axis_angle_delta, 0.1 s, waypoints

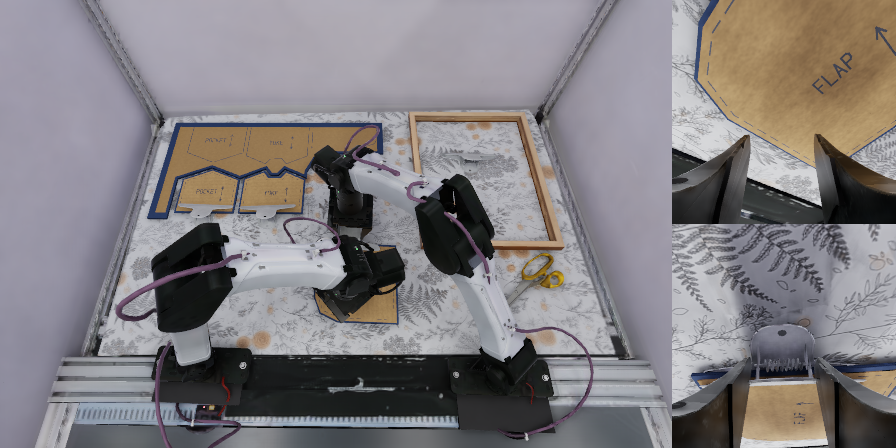R 317 4 22, 9 -3 -100, -3 -100 3, 51. L 135 -4 45, 24 11 -96, 67 -74 8, 49. Camera -126 1 855, 49 4 -87, 4 -100 -2

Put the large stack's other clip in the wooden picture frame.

right position: -2.5 0.1 0.5; rotation: 0.17 -0.97 -0.15 4.0; gripper: 1.1
left position: -1.3 1.2 -0.6; rotation: 0.72 0.62 0.32 5.9; gripper: 5.0
